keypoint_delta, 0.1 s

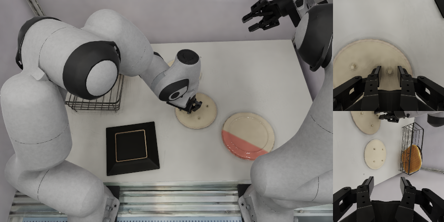R 286 688 749, -79 61 -1, -61 -79 0, 48. L 43 935 528, 0 100 0, -90 0 44, 30. Camera 973, -3 87 48, 100 4 0

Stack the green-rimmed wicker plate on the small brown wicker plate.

R500500500503504501497497501 L498502499528500485474499511
